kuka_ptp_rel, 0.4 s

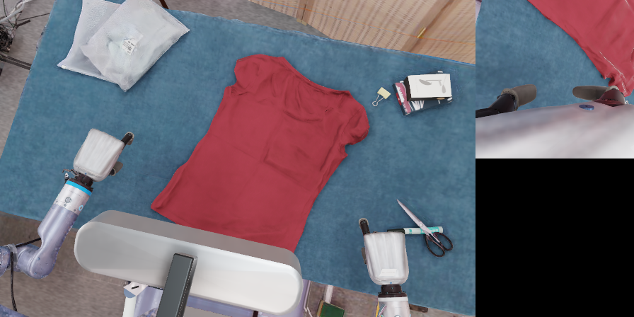R joints 11 -66 -1 -103 -93 79 -31, 313 -316 155, 29 25 -92, 86 35 37, 44, tips -9 95 128, -20 135 142, -22 84 85, -39 81 76, -54 84 60. L joints -22 -67 -6 -110 70 71 41, 381 293 150, 24 -28 -93, 93 -22 30, 47, tips 6 94 127, 21 138 142, 25 83 89, 39 87 72, 55 87 60. Camera 229 -31 1093, 21 5 -98, 23 -97 0

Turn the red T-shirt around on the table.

R: PTP_REL {A1 2.02, A2 -1.56, A3 -0.77, A4 -3.21, A5 0.78, A6 -3.60, A7 -9.91}
R: GRIP(20.9)
R: SET_thumb({thumb_x 1.6, thumb_y 4.5, thumb_z -6.9})
R: SET_index({index_x -0.2, index_y -8.3, index_z -1.4})
L: PTP_REL {A1 -6.86, A2 -3.71, A3 -1.31, A4 -0.71, A5 -7.51, A6 -2.58, A7 10.59}
L: GRIP(25.1)
L: SET_thumb({thumb_x -1.6, thumb_y 4.1, thumb_z -6.3})
L: SET_index({index_x 0.3, index_y -8.1, index_z -1.2})
